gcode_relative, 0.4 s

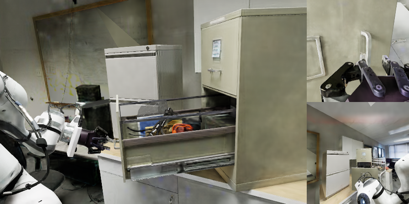R 431 108 219, 62 -66 -43, -28 32 -91, 39. Camera -198 -579 634, 80 55 -23, 55 -83 -6

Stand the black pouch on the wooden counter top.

G91 G1 X0.0 Y0.0 Z0.0 A0.0 B0.0 C0.0 S39.5
